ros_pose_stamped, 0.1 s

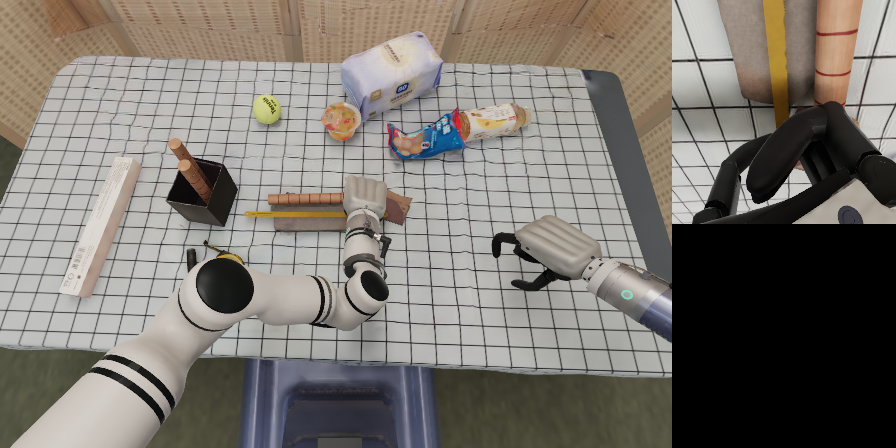R 302 -293 120, -22 46 -86, 90 43 0, 46, tips -9 86 126, -20 126 145, -22 77 84, -37 81 73, -51 82 59. L 442 -68 23, -2 -29 -96, 100 -5 0, 11, tips -5 95 115, 16 109 142, 16 79 82, 31 83 70, 47 86 60. Camera 142 7 739, 36 1 -93, 1 -100 -1
right_pose: {position: {x: 0.3018, y: -0.2927, z: 0.1200}, orientation: {x: -0.513, y: -0.817, z: -0.140, w: 0.221}}
right_gripper: {position: 0.0458}
right_thumb: {thumb_x: -0.0086, thumb_y: 0.0863, thumb_z: 0.1259}
right_index: {index_x: -0.0202, index_y: 0.1260, index_z: 0.1454}
right_middle: {middle_x: -0.0216, middle_y: 0.0769, middle_z: 0.0845}
right_ring: {ring_x: -0.0372, ring_y: 0.0815, ring_z: 0.0731}
right_little: {little_x: -0.0510, little_y: 0.0817, little_z: 0.0588}
left_pose: {position: {x: 0.4424, y: -0.0675, z: 0.0229}, orientation: {x: 0.718, y: 0.680, z: -0.107, w: 0.101}}
left_gripper: {position: 0.0107}
left_thumb: {thumb_x: -0.0050, thumb_y: 0.0951, thumb_z: 0.1151}
left_index: {index_x: 0.0161, index_y: 0.1090, index_z: 0.1422}
left_middle: {middle_x: 0.0160, middle_y: 0.0793, middle_z: 0.0817}
left_ring: {ring_x: 0.0314, ring_y: 0.0834, ring_z: 0.0703}
left_little: {little_x: 0.0471, little_y: 0.0864, little_z: 0.0598}

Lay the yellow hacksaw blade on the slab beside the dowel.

right_pose: {position: {x: 0.3019, y: -0.2929, z: 0.1199}, orientation: {x: -0.513, y: -0.817, z: -0.140, w: 0.221}}
right_gripper: {position: 0.0501}
right_thumb: {thumb_x: -0.0085, thumb_y: 0.0869, thumb_z: 0.1253}
right_index: {index_x: -0.0202, index_y: 0.1258, index_z: 0.1454}
left_pose: {position: {x: 0.4413, y: -0.0675, z: 0.0205}, orientation: {x: 0.721, y: 0.677, z: -0.108, w: 0.101}}
left_gripper: {position: 0.0297}
left_thumb: {thumb_x: -0.0040, thumb_y: 0.0924, thumb_z: 0.1205}
left_index: {index_x: 0.0162, index_y: 0.1154, index_z: 0.1449}
